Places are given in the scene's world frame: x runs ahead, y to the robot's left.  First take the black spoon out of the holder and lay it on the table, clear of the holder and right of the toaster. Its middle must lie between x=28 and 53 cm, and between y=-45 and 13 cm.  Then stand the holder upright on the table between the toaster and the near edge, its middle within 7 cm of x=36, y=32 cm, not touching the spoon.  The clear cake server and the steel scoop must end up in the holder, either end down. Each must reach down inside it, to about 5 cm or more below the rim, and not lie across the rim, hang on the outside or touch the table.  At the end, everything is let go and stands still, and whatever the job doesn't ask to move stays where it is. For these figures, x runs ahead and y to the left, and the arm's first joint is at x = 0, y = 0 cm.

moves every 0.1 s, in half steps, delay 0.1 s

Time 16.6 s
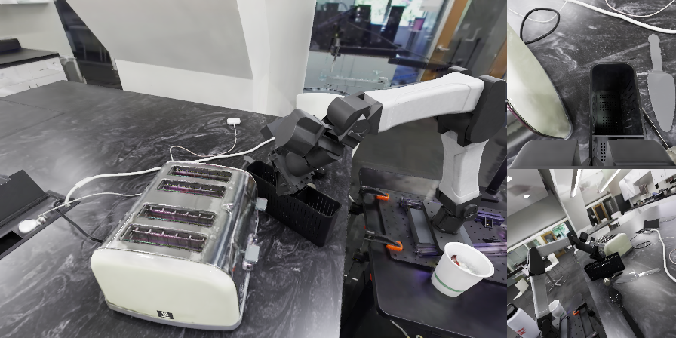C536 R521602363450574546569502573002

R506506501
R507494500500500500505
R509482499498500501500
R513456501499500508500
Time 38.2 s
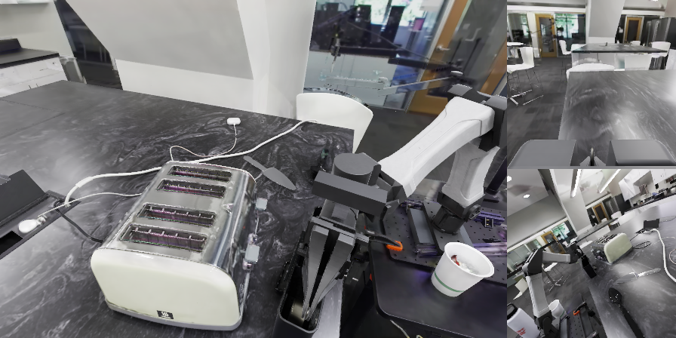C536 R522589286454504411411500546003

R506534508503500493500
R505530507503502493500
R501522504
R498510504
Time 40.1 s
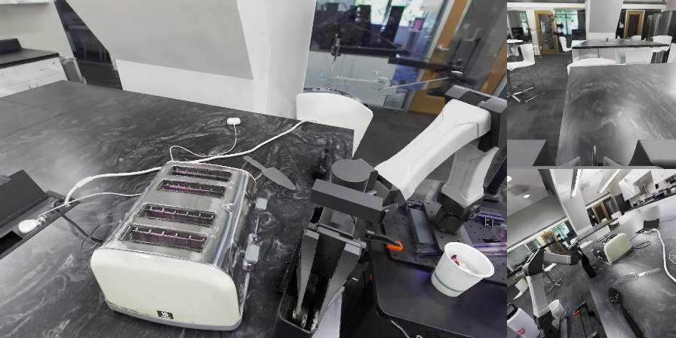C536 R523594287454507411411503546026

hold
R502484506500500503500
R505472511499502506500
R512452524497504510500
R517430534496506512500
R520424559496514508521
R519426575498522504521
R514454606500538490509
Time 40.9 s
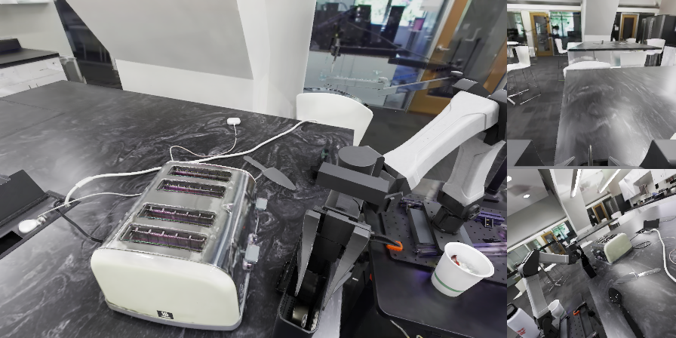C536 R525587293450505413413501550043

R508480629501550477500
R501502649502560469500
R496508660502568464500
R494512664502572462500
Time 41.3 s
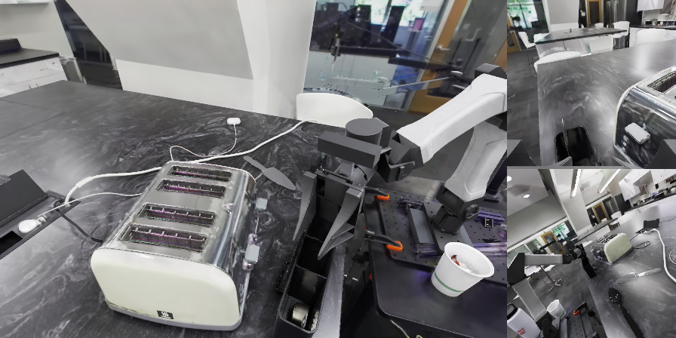C536 R526588318429521433434513574045

R492512665504576460500
R488512666504578460500
R481502663503580463500
R470484664505580469500
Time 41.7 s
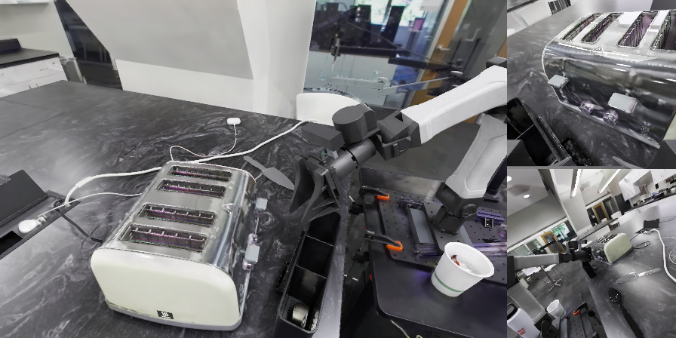C536 R527597342420546462469523592045

R463480666505582469500
R463500666504578468500
R468520665504576465500
R471526663504572468500
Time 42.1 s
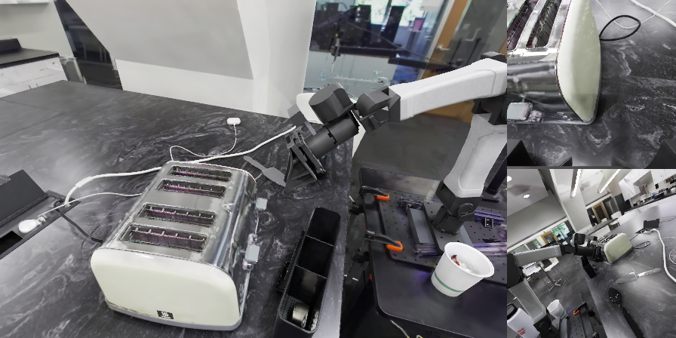C536 R524599369426567497514520597045

R470524661505570469500
R469522660506566474500
R468522658505562477500
R471520639506554481500
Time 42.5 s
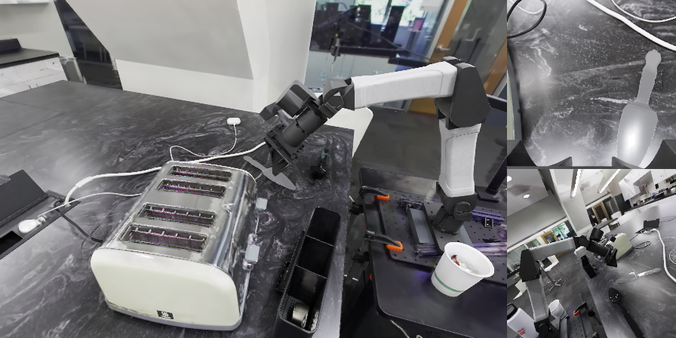C536 R522607395448582522552510585045

R473518620506546484500
R476508583504534492500
R476500556504524499500
R484492529504514502500
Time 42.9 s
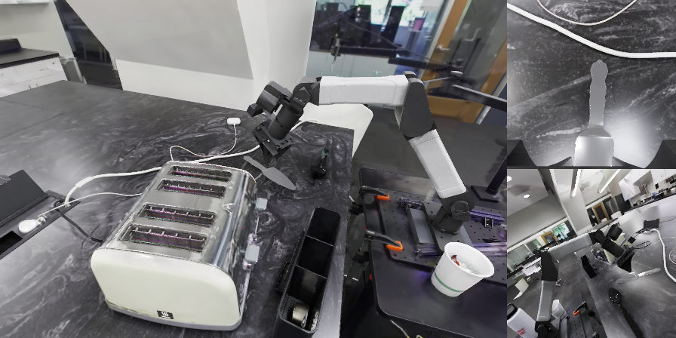C536 R520613415467588535572500570045

R485488513503506505500
R489488505
R492492503
R491492501
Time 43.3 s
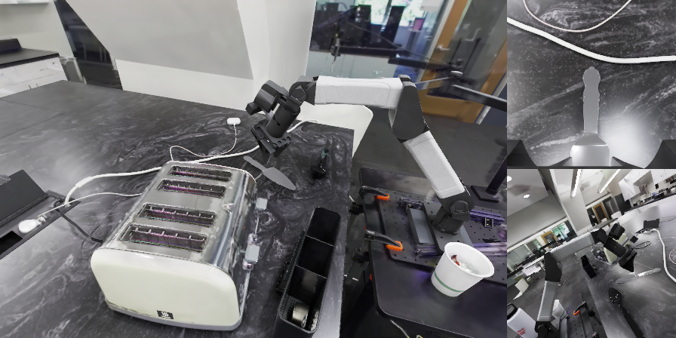C536 R519613416467587536573499568045

R491492501
R491492501
R494496502
hold
hold
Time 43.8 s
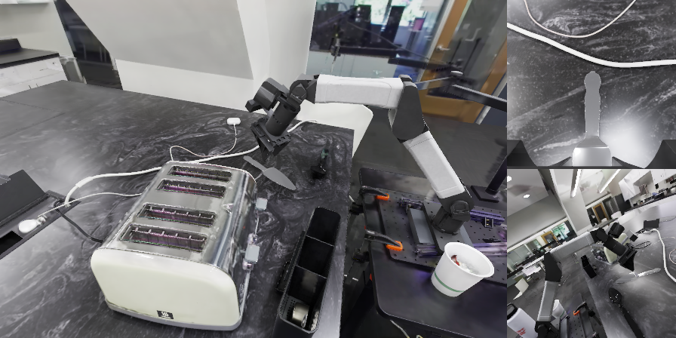C536 R518611416466586537573500568045

hold
hold
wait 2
R493510505
R488522511
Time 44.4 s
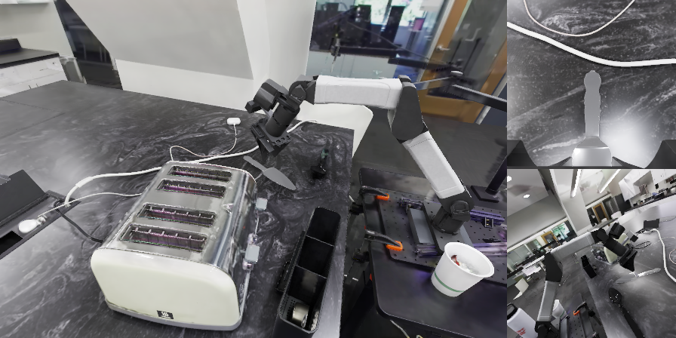C536 R518612416466587537574500568045

R481546521
R476566529
R479564529
R485554523498500497500
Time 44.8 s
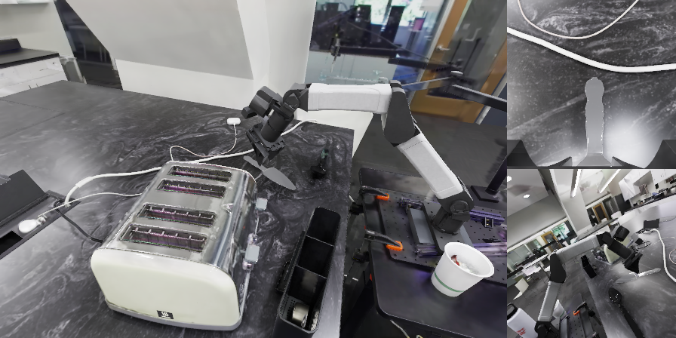C536 R514619419466586537574500567045

R488530514
R489512508
R492508503
R495510503
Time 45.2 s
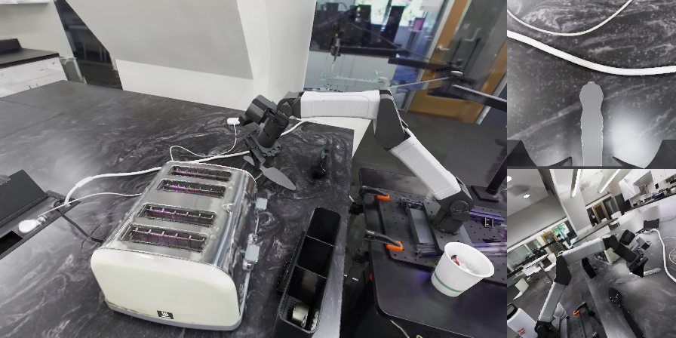C536 R513625422467587537575500566045

R498510501
R498508501
R498508501
R498508501
R498508501
R500508500
R500508500
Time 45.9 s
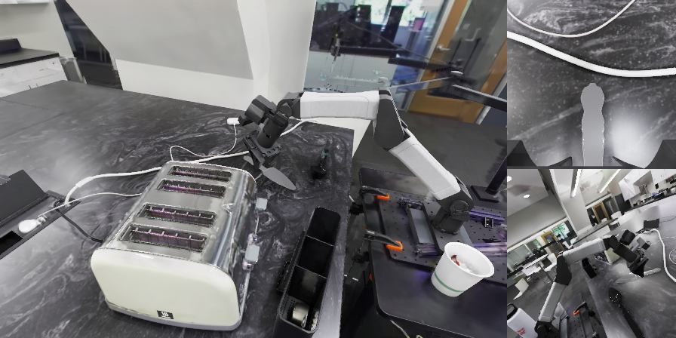C536 R512625422467587537575500566045

R502508499
R502508499
R502508499
R503506500
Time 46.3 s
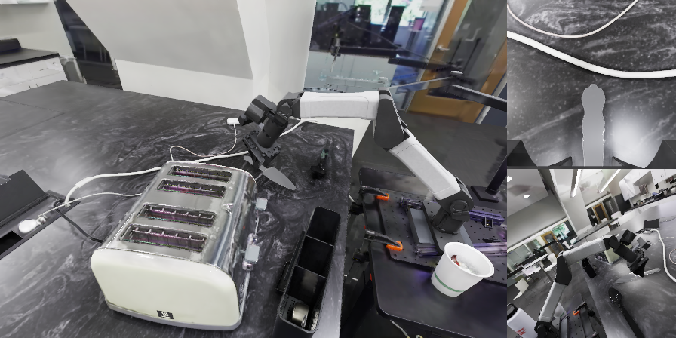C536 R512625422466587537574500567045

R503506500
R503506500
R503506500499500498495
R503506500500500500495
R503506500500500500490
R505506497499500498490
R505508497499500498495
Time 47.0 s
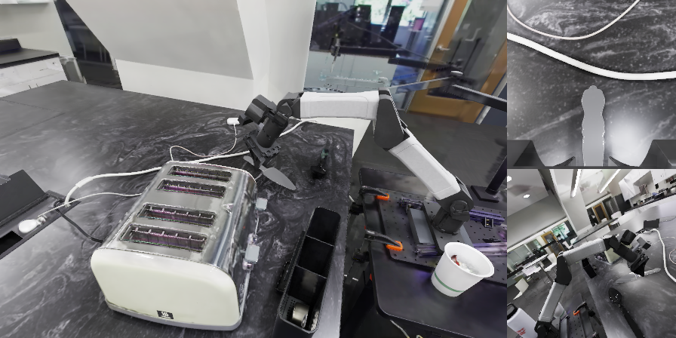C536 R512625423466586537574500567031

R505506494498500497490
R508508494499500496490
R509506496499502496490
R507506493498500497490
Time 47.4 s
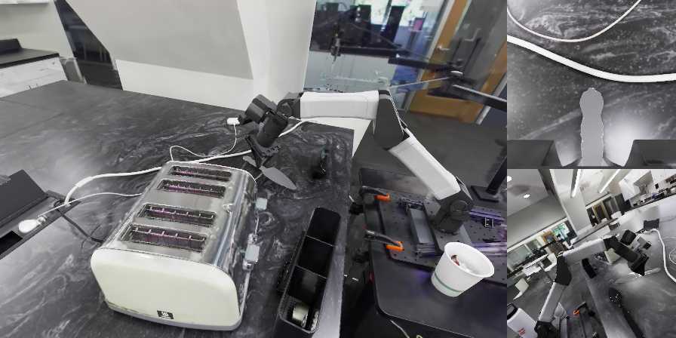C536 R511625423465586537574501567020

R507506493498500497495
R505506494498500497491
R507506493498500497495
R505506494498500497495
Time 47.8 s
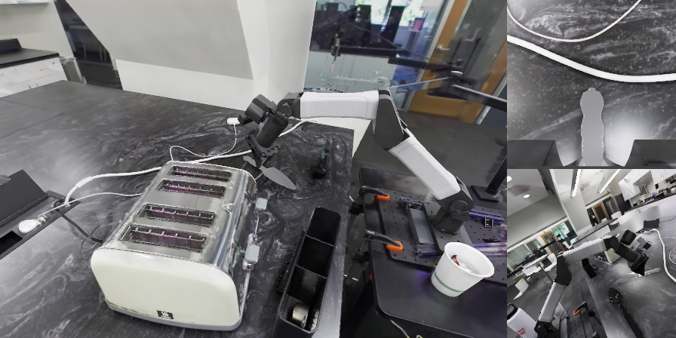C536 R511625423465586537574501567019

R505492494500500500495
R505478494501500502505
R507446495503500508500
R505412494504500512500
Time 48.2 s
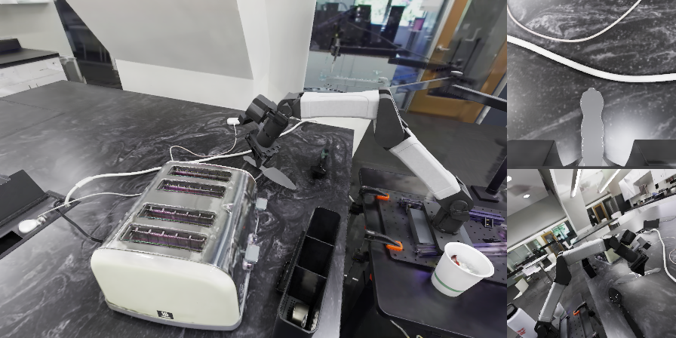C536 R512625423465586537574501567019

R501400494506500515500
R490388500508500521500
R482388503509500523500
R482394503509500523500
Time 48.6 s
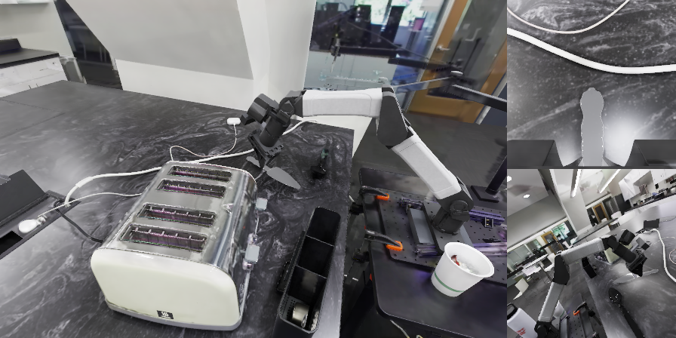C536 R515624422468587536574500567020

R480402502509500523500
R478404503509500523500
R478404503509500523500
R478404503509500523500
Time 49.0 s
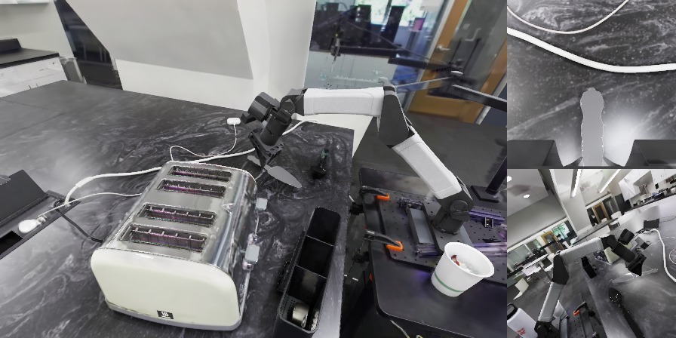C536 R515622422468587536574500567020

R479410505508500521500
R482430506507500517500
R486458505504500512500
R495488503
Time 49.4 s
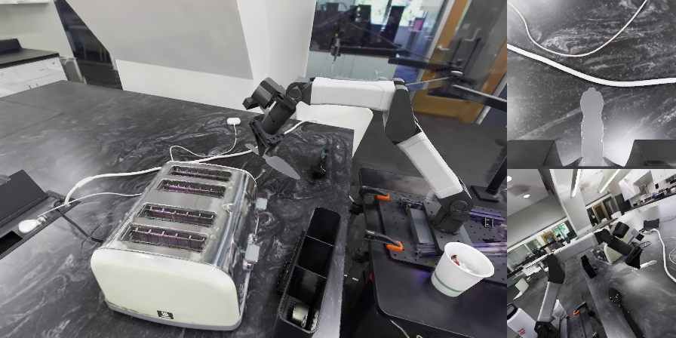C536 R513611423460583539574504567020

R498508501
R499512498
R499510498
R500510500
R500510500
R500510500
R500510500
R500510500
R502510499
R500510500
R504502488502498499500
R504494478501496502500
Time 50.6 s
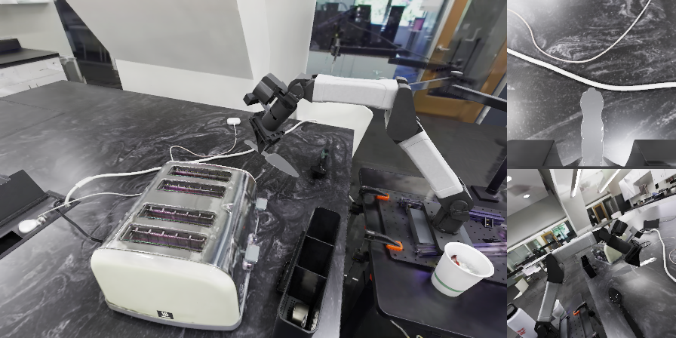C536 R512609423458581540574505567020

R517472448503490508500
R526440415506482515500
R530394383511476526500
R531366368516472533500
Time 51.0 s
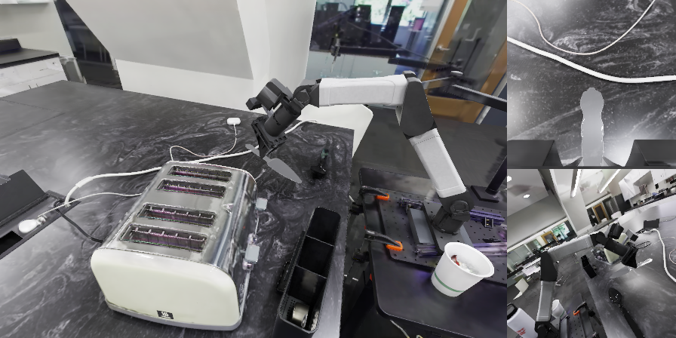C536 R513607414450577539569508571020

R539366365518470536500
R543382371523472535500
R551398382527476535500
R554406390530480535500
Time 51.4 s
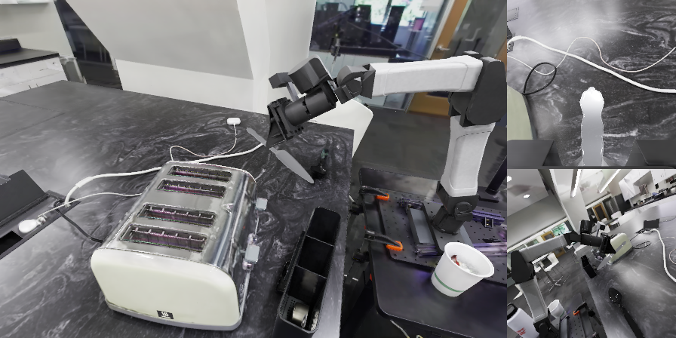C536 R516585393427559535554518582020

R558406392534482537500
R558406395536484541500
R558414392537484542500
R558428392537486542500
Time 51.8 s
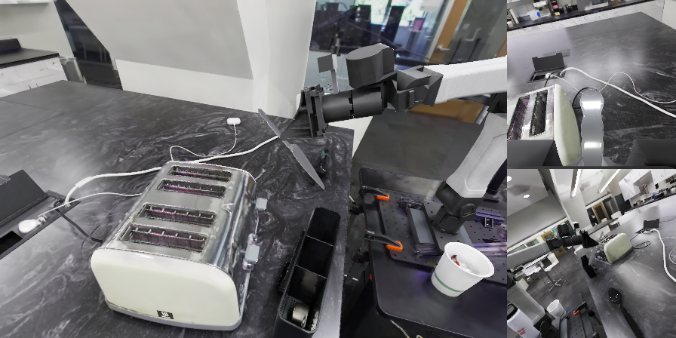C536 R521566371409529529535519592020

R556454389538486539500
R551472385538488537500
R546502399537492528500
R540520415537494521500
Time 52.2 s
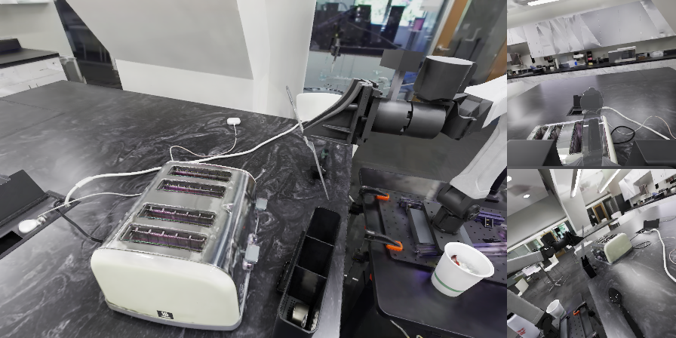C536 R526551346402493517516516597020

R532546452531500510500
R521566475526504501500
R511592495521508492500
R507602500516508488500
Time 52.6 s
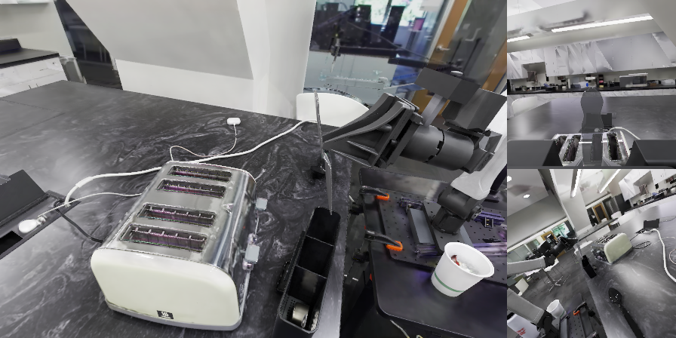C536 R531551336403477512510509599020

R508604504514506488500
R511600505509504489500
R512604504509504489500
R511608502509504489500
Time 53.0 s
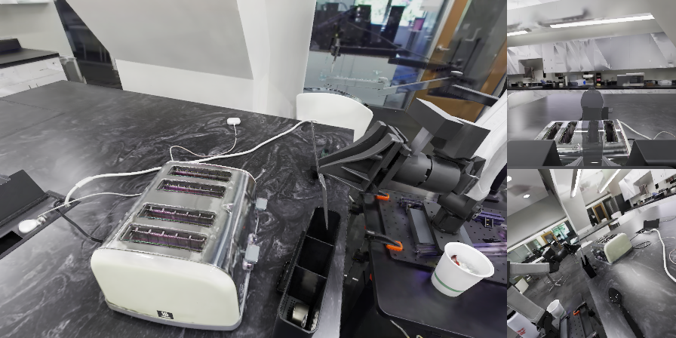C536 R532563336403477513511507599020

R513614501509504489500
R514616502509504489500
R512602504509504489500
R511588505509504489500
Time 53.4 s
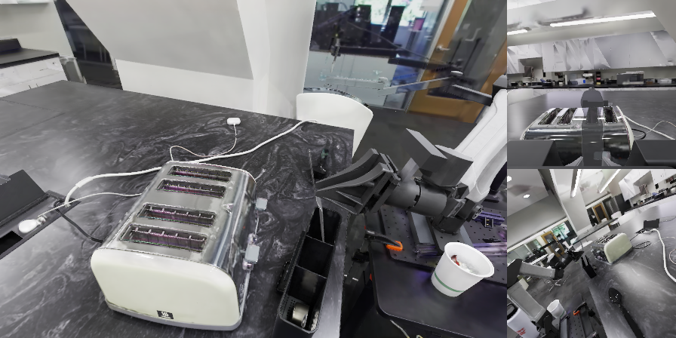C536 R532576336403477513512506599020

R509558506507504490500
R511540505507502490500
R511528505507502493500
R511526505505502494500
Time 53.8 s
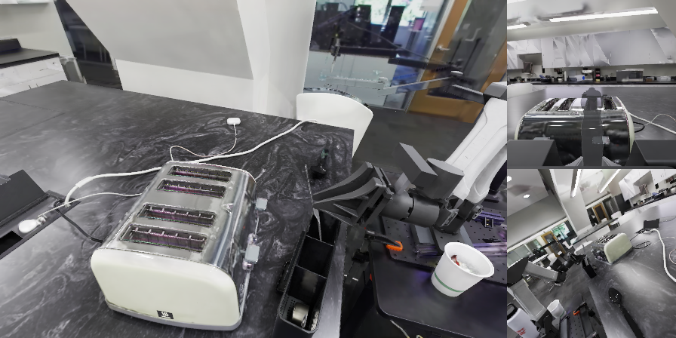C536 R532582336403479513512505599020

R511526505505502494500
R511526505505502494500
R507520503505502494500
R504512502
R501508502
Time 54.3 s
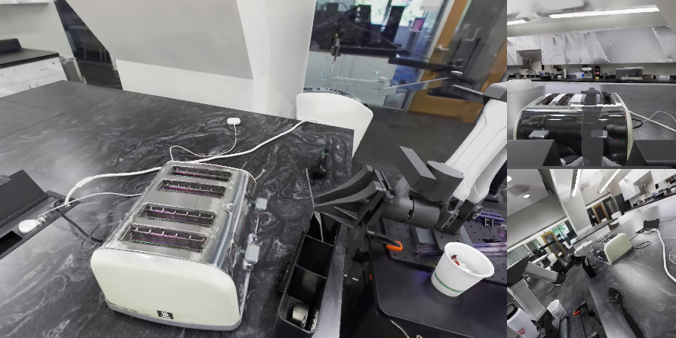C536 R534584337403480513512503599020

R501508502
R501506502
hold
hold
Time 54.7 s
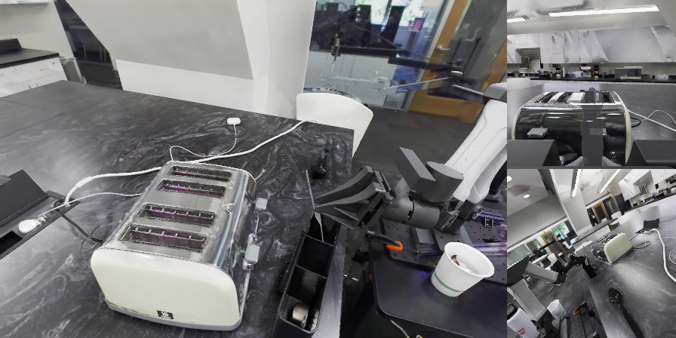C536 R534585337403481513513502599020

hold
hold
R499500498500500500524
R499498498500500500524
R500498500500500500516
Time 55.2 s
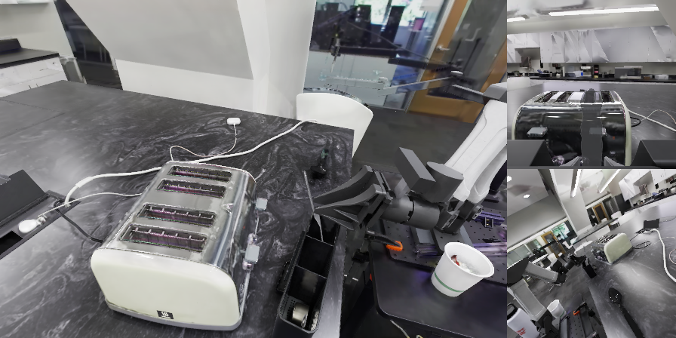C536 R534585337403481513513502599036

hold
hold
hold
hold
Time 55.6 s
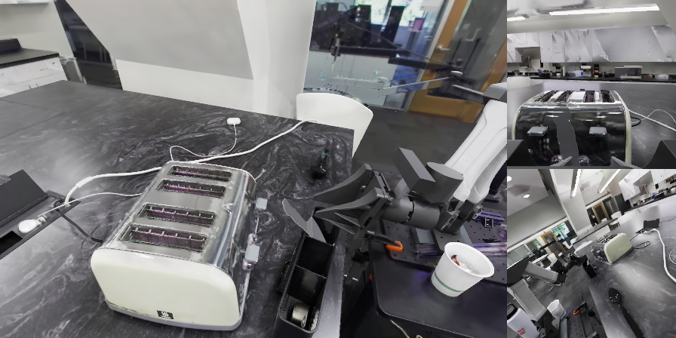C536 R534585337403482513513502599043

hold
R513494498498498501500
R528492495498496504500
R561484493496490505500
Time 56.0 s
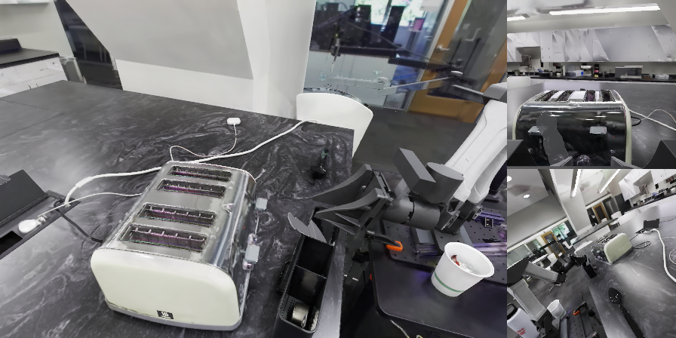C536 R535586336402482512512501599043

R587470492494484509500
R580462495493486510500
R559468497493490510500
R532482500496494505500
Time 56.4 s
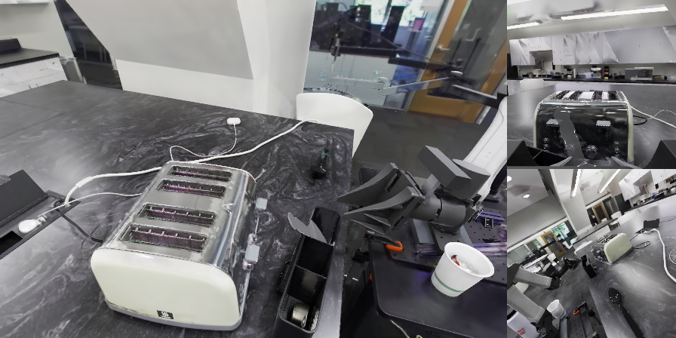C536 R547583334402480505504503600043

R516492501
R505492504
R504494502
R504494502
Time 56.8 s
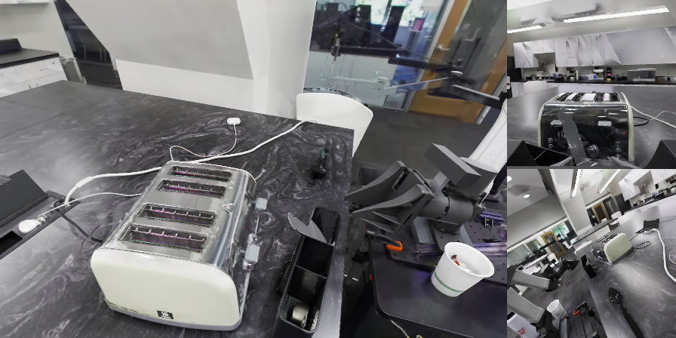C536 R549583334402479504503504600043

R504494502
R504492502
R503494500
hold
hold
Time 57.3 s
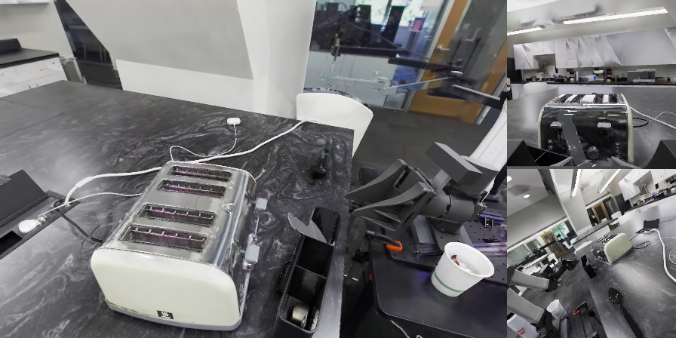C536 R550582335402478504503505600043

hold
hold
hold
hold
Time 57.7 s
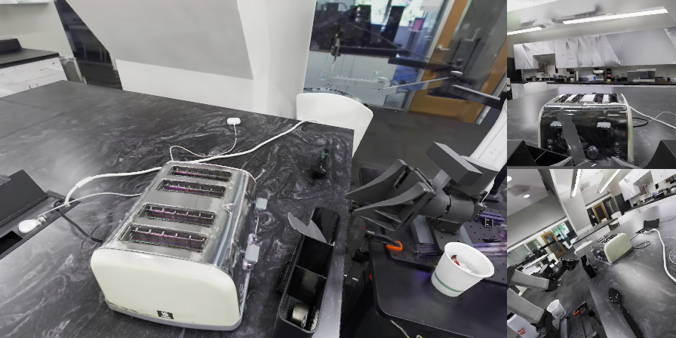C536 R550582335402478504503505600043

hold
hold
hold
hold
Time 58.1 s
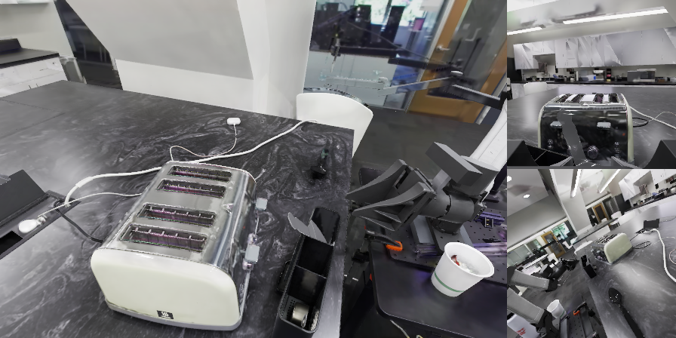C536 R550582335402478504503505600043

hold
hold
hold
hold
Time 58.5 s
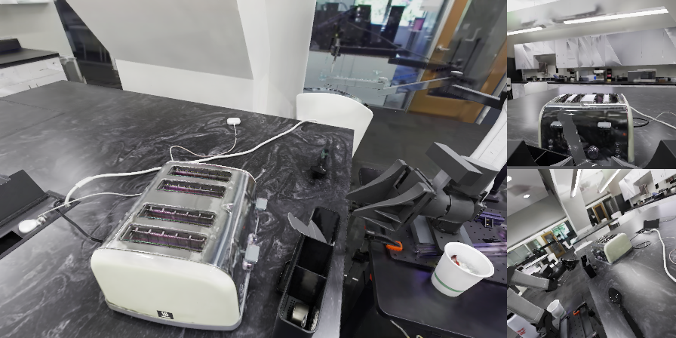C536 R550582335402478503502505600043

done
